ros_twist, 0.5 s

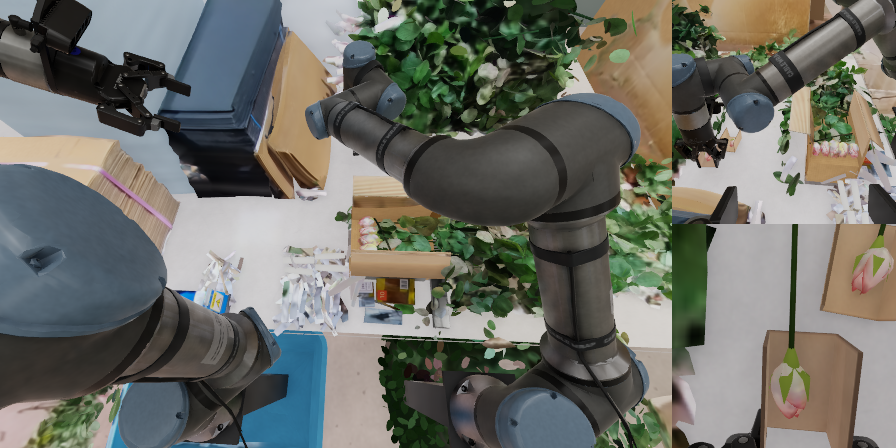R 720 -14 43, 1 -1 -100, -100 -9 0, 47. L 460 288 418, 7 -86 -50, -100 -9 1, 88. Camera 69 2 761, 46 4 -89, 5 -100 -3

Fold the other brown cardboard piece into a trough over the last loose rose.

right_twist: {linear: {x: 0.000, y: -0.001, z: -0.020}, angular: {x: 0.00, y: 0.00, z: -0.01}}
right_gripper: {position: 0.037}
left_twist: {linear: {x: 0.000, y: 0.000, z: 0.000}, angular: {x: 0.00, y: 0.00, z: 0.00}}
left_gripper: {position: 0.088}
